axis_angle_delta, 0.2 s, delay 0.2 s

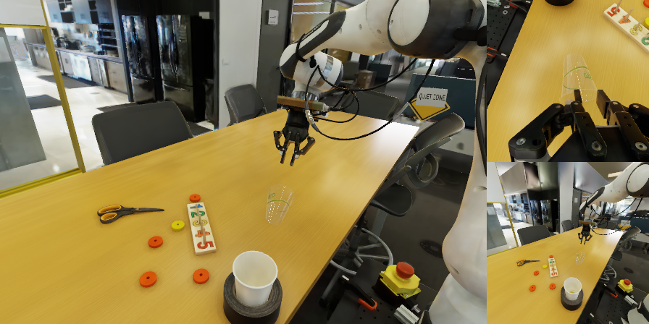R 493 -192 165, -18 55 -82, 95 30 0, 28. Camera 112 459 516, 59 -68 -44, -74 -67 5

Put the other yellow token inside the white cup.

position: 2.0 4.1 -1.1; rotation: -0.80 -0.27 -0.54 5.7; gripper: 5.8
